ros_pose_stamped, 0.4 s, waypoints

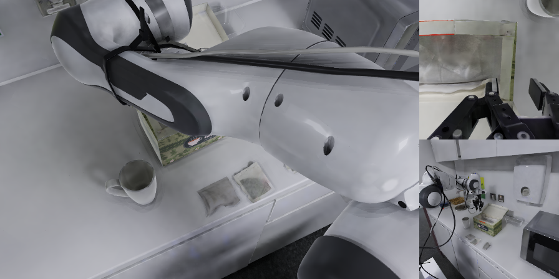R 648 176 177, 0 0 -100, -8 100 0, 44. Camera 178 233 785, 46 -20 -86, -40 -92 0
pose: {position: {x: 0.6476, y: 0.1762, z: 0.1772}, orientation: {x: 0.041, y: -0.999, z: 0.002, w: 0.001}}
gripper: {position: 0.0441}

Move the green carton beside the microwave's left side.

pose: {position: {x: 0.6464, y: 0.1770, z: 0.1010}, orientation: {x: 0.042, y: -0.999, z: 0.001, w: 0.000}}
gripper: {position: 0.0437}
